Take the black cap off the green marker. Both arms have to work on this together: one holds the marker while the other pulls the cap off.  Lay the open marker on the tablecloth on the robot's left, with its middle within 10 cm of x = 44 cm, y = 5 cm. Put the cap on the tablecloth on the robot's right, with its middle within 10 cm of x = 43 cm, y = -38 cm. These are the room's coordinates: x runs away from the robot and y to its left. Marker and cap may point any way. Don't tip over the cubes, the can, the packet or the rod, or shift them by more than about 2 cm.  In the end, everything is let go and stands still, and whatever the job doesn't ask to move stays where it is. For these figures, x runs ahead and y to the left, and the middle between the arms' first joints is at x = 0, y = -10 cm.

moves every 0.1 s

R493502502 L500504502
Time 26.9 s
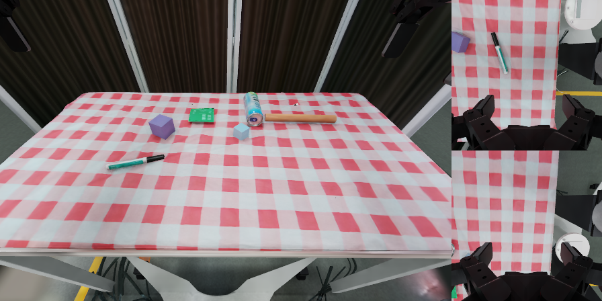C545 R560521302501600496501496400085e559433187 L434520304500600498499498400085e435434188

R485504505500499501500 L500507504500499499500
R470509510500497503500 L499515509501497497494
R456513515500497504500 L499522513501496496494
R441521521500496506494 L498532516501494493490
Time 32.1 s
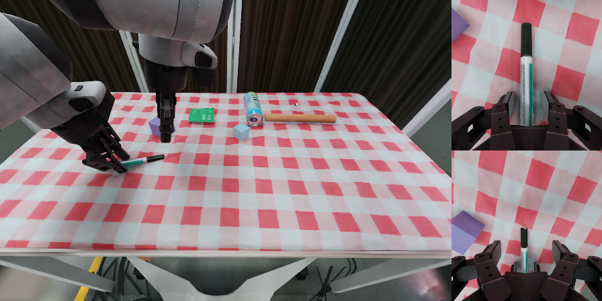C545 R467567331477597494526500403064e539438260 L438589324527596507526500403034e439434260

L502502502500500500461
L502502502500500500471
L502502502500500500480
L501502502500500500486
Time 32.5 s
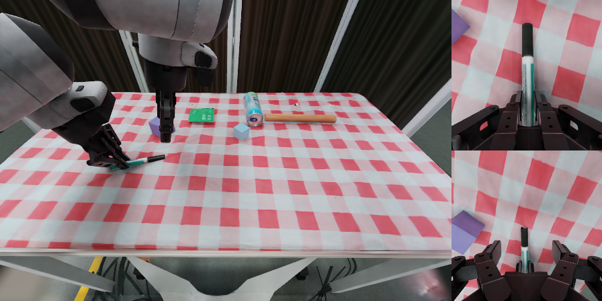C545 R467567331477597494526500403064e539438260 L438589324527596508526501403014e439434260

L501502501500500500486
L500502500499500500486
hold
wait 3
L500493500
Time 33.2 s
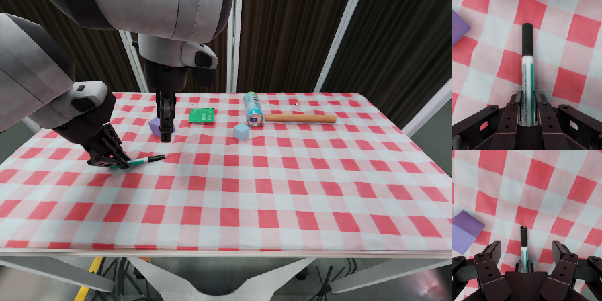C545 R467567331477597494526500403064e539438260 L438589324527596508526501403014e439434260

L500485500
L500470500
R499501500 L500456499
R496502500 L501447497
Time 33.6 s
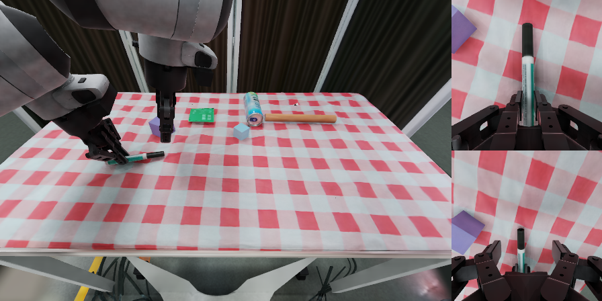C545 R467567331477597494526500403064e539438260 L437585327524597506525500403014e438433257

R494504500 L503443493501498497490
R490506500 L505451488501498497490
R486509501 L505461484501499497490
R481511502 L505474482
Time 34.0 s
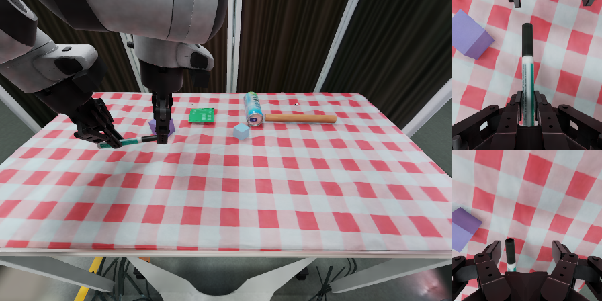C545 R466567330477597493526500403064e539438259 L437574329525597508525501403014e435429247

R477513503 L504483482
R476513505 L503489484
R476512506 L502491485
R480510508 L502490487
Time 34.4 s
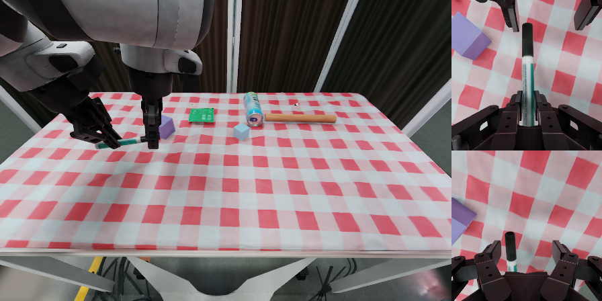C545 R461569327478597493526499403064e536440260 L438572327525597508525501403014e435428244

R483509509 L502490489
R488508510 L503490494
R491507510 L503492497
R493507510 L503496500
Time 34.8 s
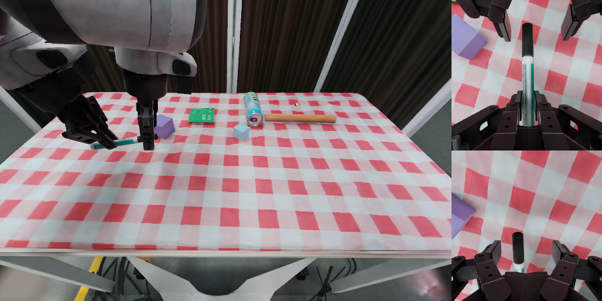C545 R458570327478597492526499403064e535440261 L438570324527596508526500403014e433427240

R493506510 L502499501
R493506510 L501502502
R493506510 L499503502
R494506509 L499503502
